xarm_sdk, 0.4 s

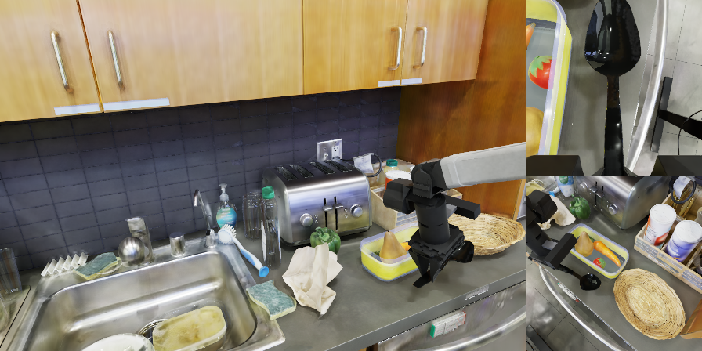R 415 72 70, 6 -37 -93, -98 -19 1, 18. Camera -3 607 532, 89 -32 -33, -36 -93 -6
arm.set_servo_cartesian([414.7, 72.5, 69.8, 179.2, -21.8, -78.9])
arm.set_gripper_position(207)

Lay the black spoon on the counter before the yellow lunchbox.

arm.set_servo_cartesian([421.3, 80.0, 29.3, 179.5, -22.6, -79.6])
arm.set_gripper_position(59)
